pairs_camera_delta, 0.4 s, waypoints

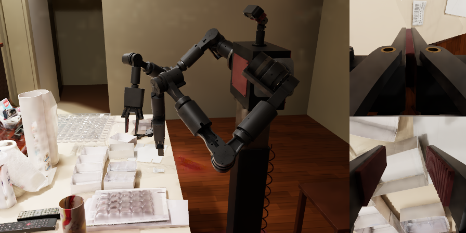R -220 71 1667, -9 99 11, 97 11 -21, 42. L -57 148 1351, 1 70 71, 1 -71 70, 0. Camera 745, 0 -94 -34

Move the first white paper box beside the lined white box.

R: position x=-10 y=-16 z=+37 rotation rx=-9.5 ry=+10.6 rz=+5.6 grip=+2 | L: position x=+0 y=+0 z=+0
